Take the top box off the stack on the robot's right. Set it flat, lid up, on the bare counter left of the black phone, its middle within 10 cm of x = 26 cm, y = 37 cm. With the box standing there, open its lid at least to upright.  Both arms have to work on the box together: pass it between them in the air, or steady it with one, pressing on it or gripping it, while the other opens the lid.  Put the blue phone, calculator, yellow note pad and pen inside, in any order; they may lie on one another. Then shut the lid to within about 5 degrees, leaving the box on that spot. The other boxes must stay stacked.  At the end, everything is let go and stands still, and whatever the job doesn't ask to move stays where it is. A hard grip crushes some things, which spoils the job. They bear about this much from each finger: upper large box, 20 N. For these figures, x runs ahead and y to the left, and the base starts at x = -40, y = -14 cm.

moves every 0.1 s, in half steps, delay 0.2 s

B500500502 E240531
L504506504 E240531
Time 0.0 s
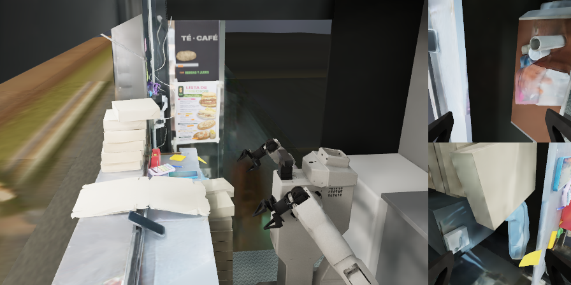C520 R543734794421561494438421498089e622764877 L550732633420560498560580508089e639763561 E491504

L502506506 E277512
L501504504 E349498
L502504503 E421499
L503504503 E479499
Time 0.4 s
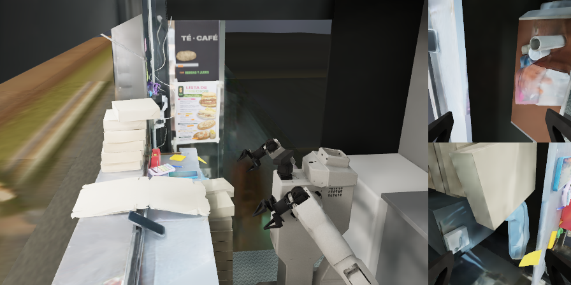C520 R543734794421561494439421498089e621764877 L550732633420560498560580508089e639763561 E460509

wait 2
R497494503e497500500
R488476514502500504500e493496502
R475448529504500511500e485490502
R463418545504502517500e475484504
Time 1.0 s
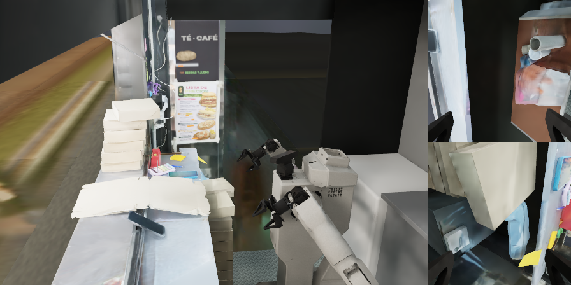C520 R542733795421561494438421498089e620763877 L550732633420560498560580508089e639763561 E448509

R456392557506502521500e466476505
R453372568507502522500e461468505
R454356580507504525500e458462506
R458342591509506526500e456458504
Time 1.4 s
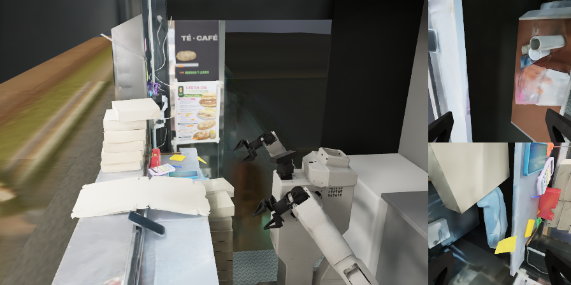C520 R534713806414551498449414495089e615759878 L550732633420560498560580508089e639763561 E448509

R465332600510506528500e456452504
R476326606512508529500e458448503
R488326614512510526500e460442500
R499330616510512525500e464438498
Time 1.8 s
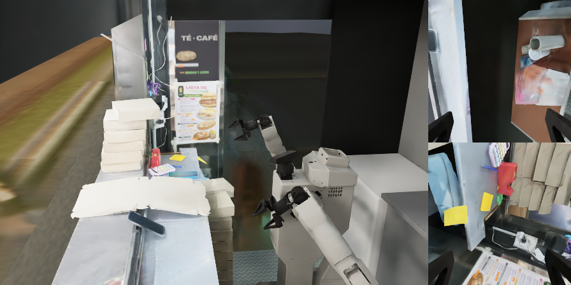C520 R526681826406534505465407490089e607750878 L550732633420560498560580508089e639763561 E448509

R509336617511512523500e469436496
R517346614511512521500e473436495
R529356610511514518500e480434493
R537370604510514516500e484436491
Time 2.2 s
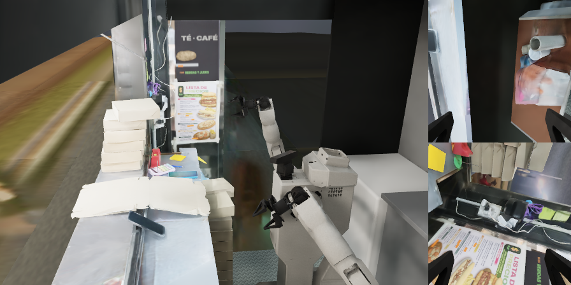C520 R526650850403519516478404484089e601738878 L550732633420560498560580508089e639763561 E448509

R537388594508512512500e489442491
R534406586506510508500e492448491
R537420573506510508500e497454492
R533436556505508507500e498464493
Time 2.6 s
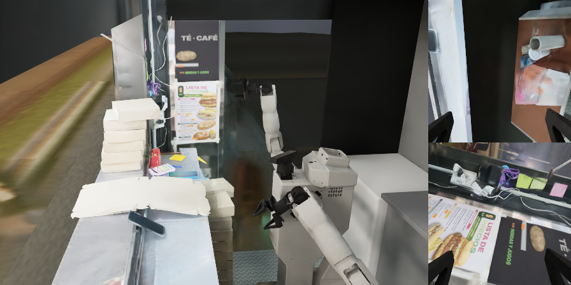C520 R533627871404510526485403480089e598728876 L550732633420560498560580508089e639763561 E448509

R527456542503506505500e500474494
R516474524e500484497
R506490511e501494498
R502498504
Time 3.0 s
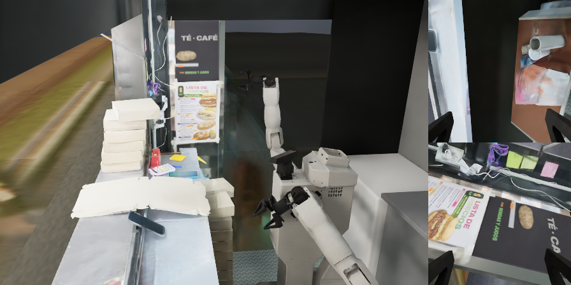C520 R538617879405505530488403478089e598722875 L550732633420560498560580508089e639763561 E448509

hold
hold
hold
hold
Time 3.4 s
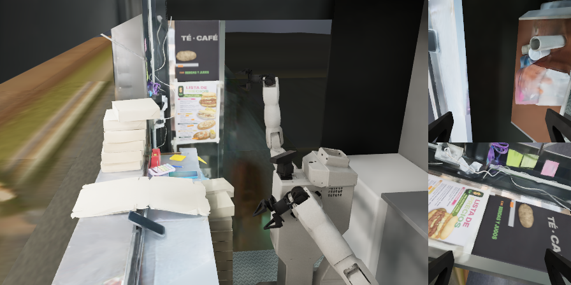C520 R538617880405506530487403478089e597721874 L550732633420560498560580508089e640763561 E448509

B503504506
B506508511
B509512515
B511515518
B512516518
B512516518
B512516518
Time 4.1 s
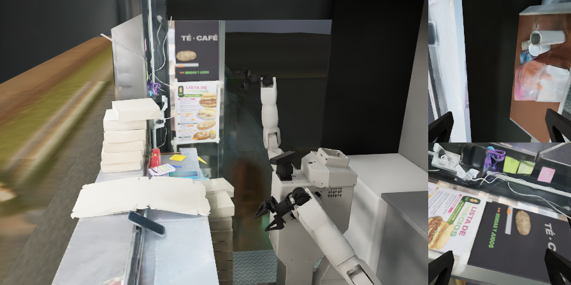C520 R531617874404505527489403478089e591721871 L551732628420560495560580510089e643763559 E448509

B513516517
B513516517
B513516517
B513516517
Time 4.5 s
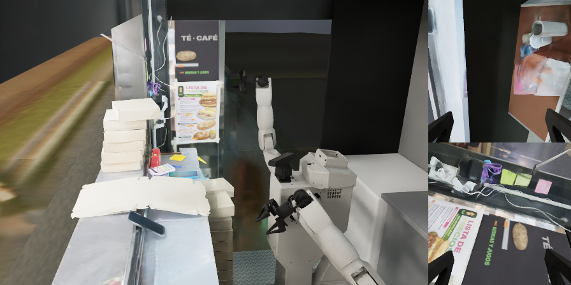C520 R523617866403505523489403477089e582721866 L552732621421560492559580512089e646763556 E448509

B512516518
B512516518
B512515518
B512515518
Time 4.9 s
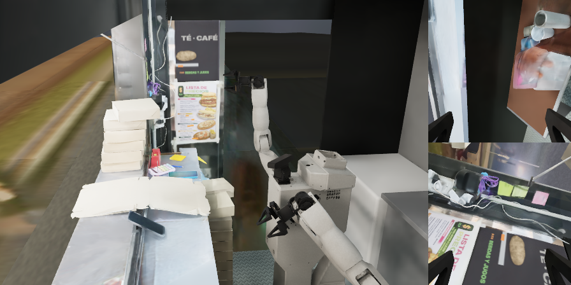C520 R515617859402505520490403477089e574721860 L553732614421560489559580514089e649763553 E448509

B513515517
B513516517
B513516517
B513516517
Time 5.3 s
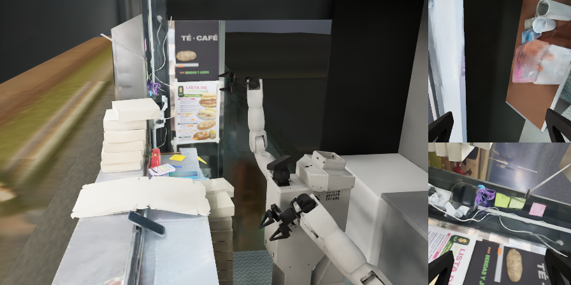C520 R507617851401505516491403477089e566721854 L554732608421560486558580517089e653763550 E448509

B512516518
B512516518
B512516518
B513515517
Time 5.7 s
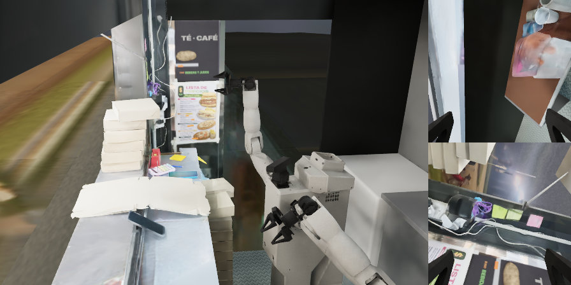C520 R499617842401505512492403476089e559721848 L555732601422560483558580519089e656763547 E448509

B513515517
B513515517
B513516517
B512516518
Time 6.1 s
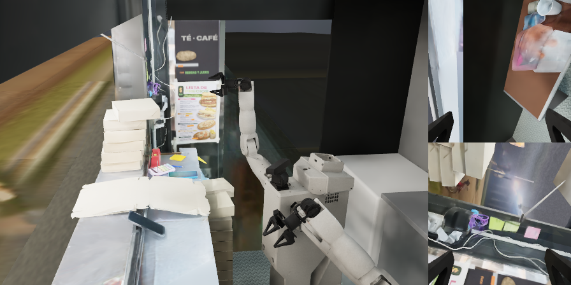C520 R492617834401505509493403476089e551721842 L557732595423560481557580521089e660763544 E448509

B512516518
B512515518
B513515517
B513515517
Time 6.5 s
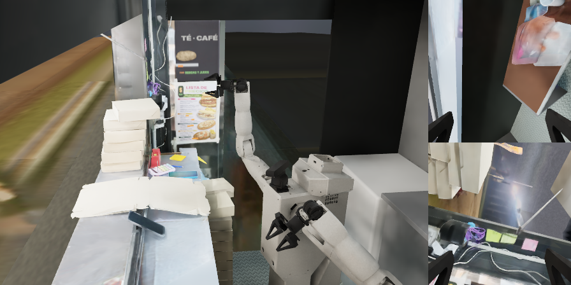C520 R485617824400505505494403476089e544721835 L559732589423560478556580523089e663763542 E448509

B513515517
B513516518
B513516518
B513516518
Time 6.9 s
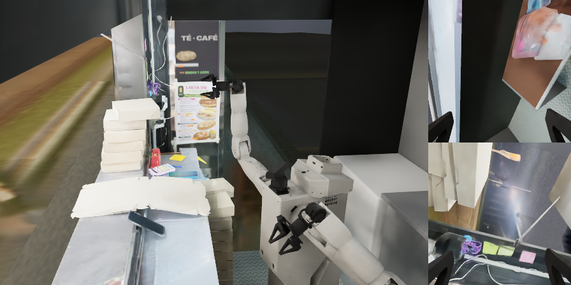C520 R479617816400505501495403476089e537721828 L561732582424560475555580525089e667763540 E448509

B512516517
B512515517
B512515517
B513515518
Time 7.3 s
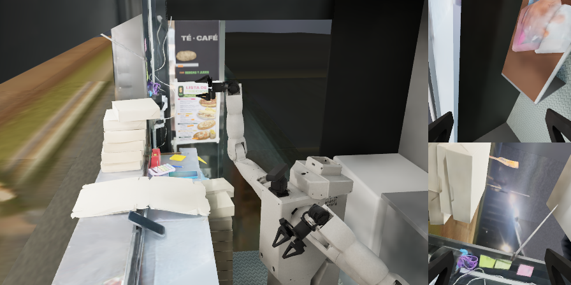C520 R473617806400505498496403475089e530721821 L564732576425560472554580527089e671763537 E448509

B513515518
B513515518
B513515518
B512515517
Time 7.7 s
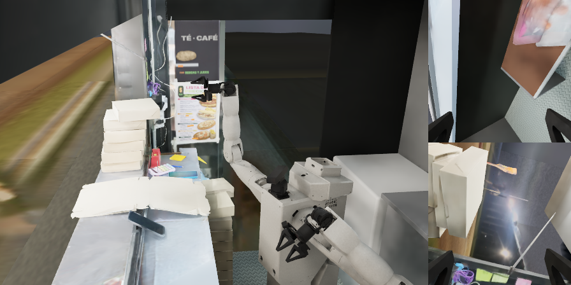C520 R467617796400505494497403475089e524721813 L566732570426560469553580529089e675763535 E448509

B512515517
B512516517
B513516517
B513516518
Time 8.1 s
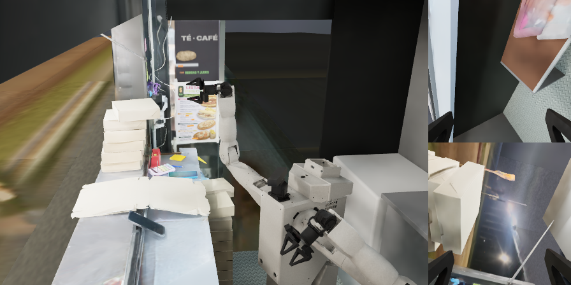C520 R462617787401505490497403475089e518721805 L569732564428560467552580531089e679763533 E448509

B513515518
B513515518
B513515517
B513515517
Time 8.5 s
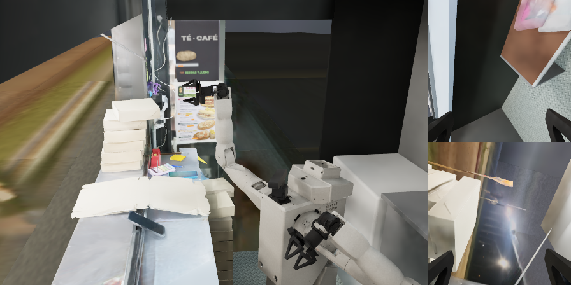C520 R456617776401505487498403475089e512721797 L572732558429560464551580533089e684763531 E448509

B513515517
B512515517
B509511512
B507507507
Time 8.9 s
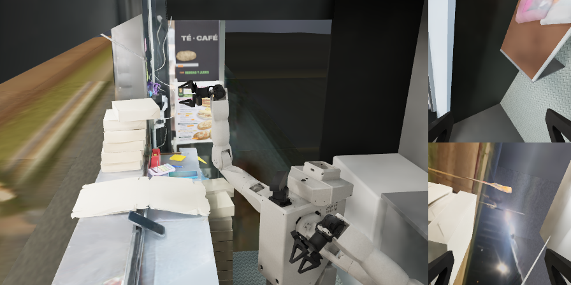C520 R452617766402505483499403475089e507721790 L576732552430560461550580535089e687763530 E448509

B504503503
hold
hold
hold
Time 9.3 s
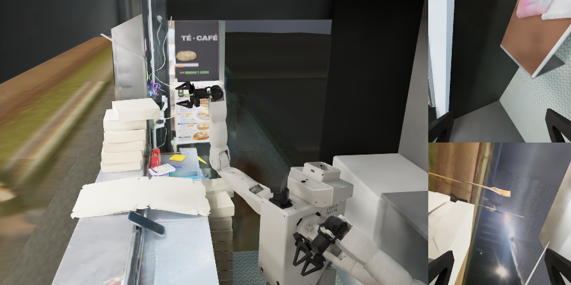C520 R450617762402505481500403475089e505721786 L577732550431560460549580535089e690763529 E448509

R499500503e500500500
R498500511e501500502
R494502524499500498500e503502501
R492504537497500497500e503502503
R490504548494500496500e506504504
R490506559494498496500e507504506
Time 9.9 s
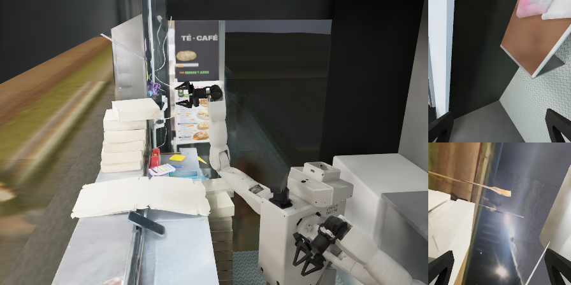C520 R448617765402506482499403475089e505721786 L577732550431560460549580535089e690763529 E448509

R489510568492498496500e507508506
R488514577490498497500e507510508
R483520581492496495500e507510508
R483522585490496495500e507510508
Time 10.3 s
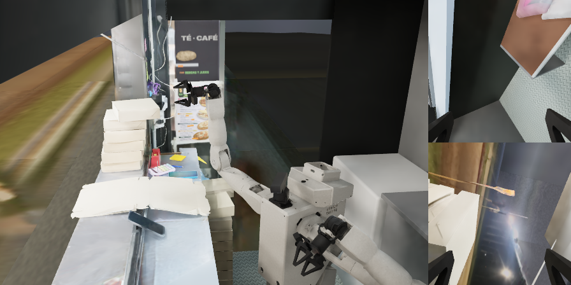C520 R446619777402508480496402478089e506722787 L577732550431560460549580535089e690763529 E448509

R486522588489496498500e507510508
R488526588490496497500e507510508
R486532588489496498500e507510506
R487534584489494498500e505510507
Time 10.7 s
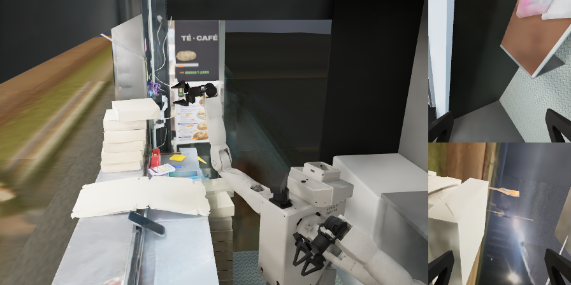C520 R441624793403510477493402483089e507724788 L577732550431560460549580535089e690763529 E448509

R485536580489494498500e504510505
R486538576489494498500e504508505
R485540568490494497500e504510505
R487540562490494497500e503508503
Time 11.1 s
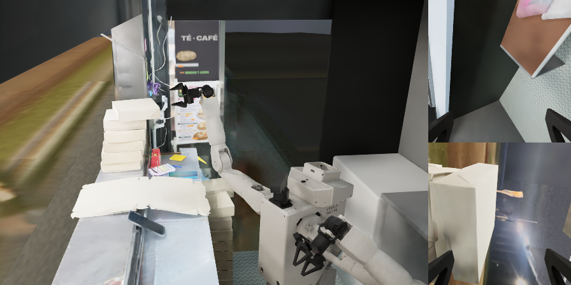C520 R437631808404511473492401489089e508726789 L577732550431560460549580535089e690763529 E448509

R490536559491496499500e503508503
R491532550492496501500e501508504
R491530540492496501500e501508502
R493526533494496500500e501506502
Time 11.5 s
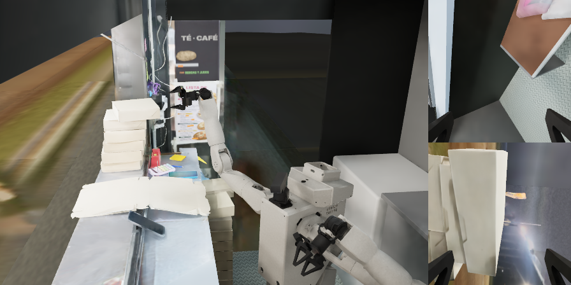C520 R434638819405510469491401494089e508727790 L577732550431560460549580535089e690763529 E448509

R494520524e501502502
R497512514e501500502
R500504506e501500502
hold
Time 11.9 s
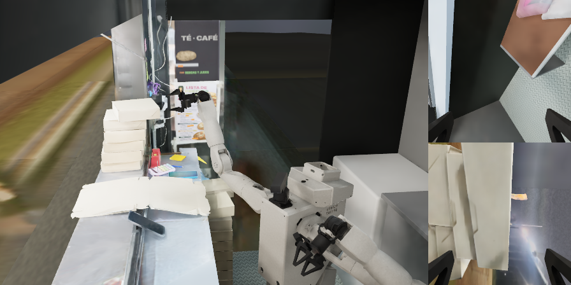C520 R433642824406510468491400496089e509728790 L577732550431560460549580535089e690763529 E448509

hold
hold
hold
hold
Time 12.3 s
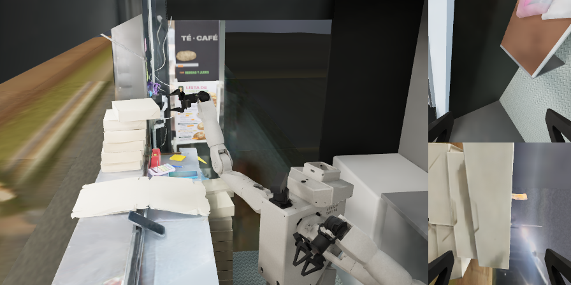C520 R433642824406510468491400496089e508729790 L577732550431560460549580535089e690763529 E448509

R473510495496498506500
R445522489493496511500
R436536488495496508500
R428540484497496503500
R431524481500498504500
R441514479500498504500
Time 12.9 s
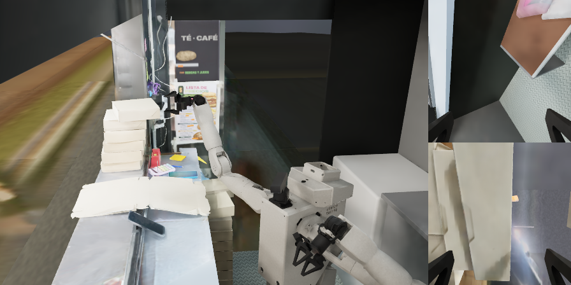C520 R420646822406500465500400501089e506733789 L577732550431560460549580535089e690763529 E448509

R468508488
R473506491
R471502490
R469500486
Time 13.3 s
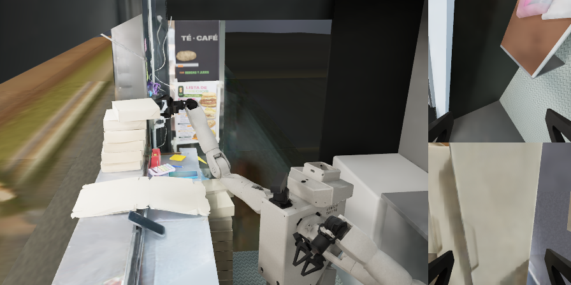C520 R414647820407498464502400501089e505735789 L577732550431560460549580535089e690763529 E448509

R474500486
R482500492
R485500493
R485500493
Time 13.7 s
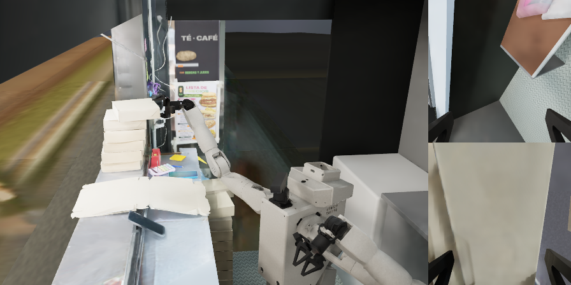C520 R409647818407498464502400501089e505733789 L577732550431560460549580535089e690763529 E448509

R485500493
R485500493
R487500494
R492500496
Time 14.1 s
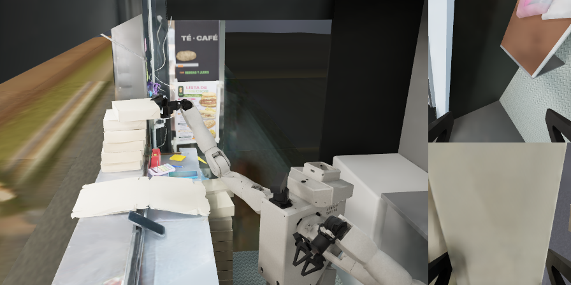C520 R406647817407498464502400501089e505732789 L577732550431560460549580535089e690763529 E448509

hold
hold
hold
hold
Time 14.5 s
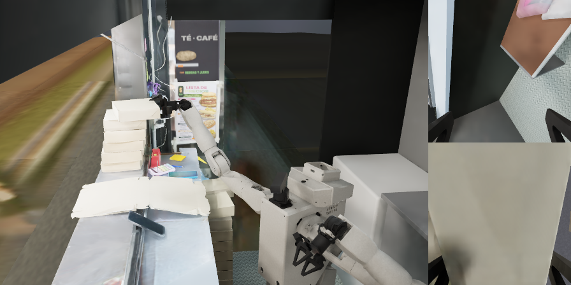C520 R405647817407498464502400501089e505732789 L577732550431560460549580535089e689763529 E448509

R499502498500500500495 L475488514499508509500
R499500498500500500495 L452476526496518517500
R499500498500500500494 L442470534494522519500
R500500500500500500494 L442468534492522520500e466488472
R500502500500500500494 L442470534492522518500e467486474
R500500500500500500494 L439464538491524522500
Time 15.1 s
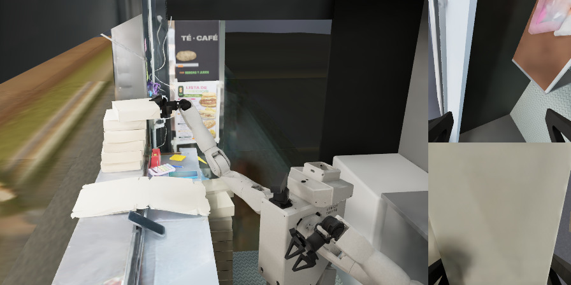C520 R405647816407498464502400501079e505732789 L567727555420550468543586528089e685761526 E448509

R500502500500500500494 L442466539492524520500
R500500500500500500494 L445470535494522519500
R500500500500500500494 L442472534494522519500
R500500500500500500494 L442472534494522517500
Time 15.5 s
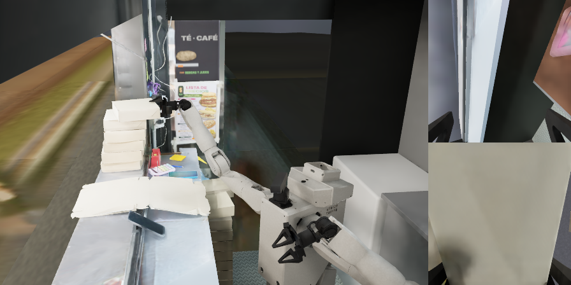C520 R405647816407498464502400501070e505732789 L554721562409535480532593517089e680757521 E448509

R500502500500500500494 L442472534494522517500
R500500500500500500494 L442472534494522517500
R500500500500500500494 L443476536494522517500
R500500500500500500495 L440478535494522517500
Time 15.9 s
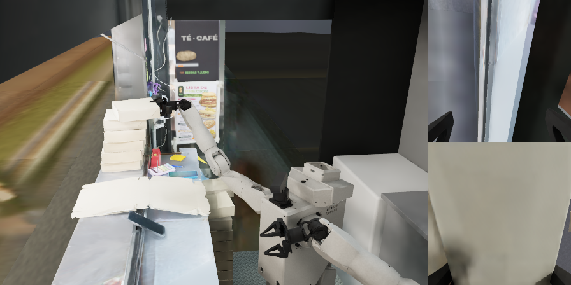C520 R405647816407498464502400501062e505731789 L542714569402521494520598508089e675750518 E448509

R508480504500500500495 L440478535494522517500
R515458507500500500495 L440478535496520517500
R533442509502502499507 L444478532496520517500
R544438509 L449482530494518513500
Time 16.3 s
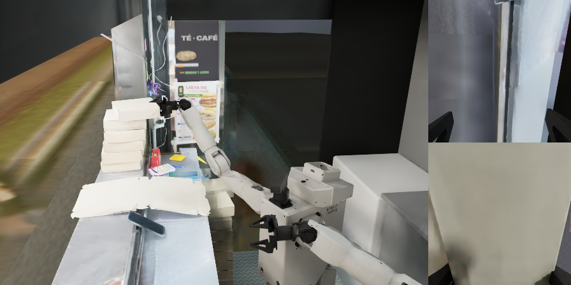C520 R405646818407499464500400502061e506729788 L531708575400506508506600502089e669742515 E448509

R539450507 L461488521497514510500
R534462511 L481496511498508505500
R528474511 L493504505
R523482511
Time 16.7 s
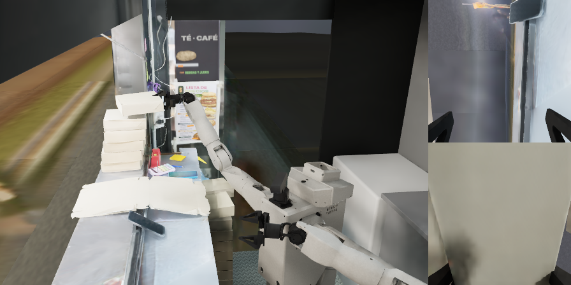C520 R412636818406500465500400500061e508722788 L523705580402499518499600499089e663735512 E448509

R521484509
R519482506
R518480504
R517482504
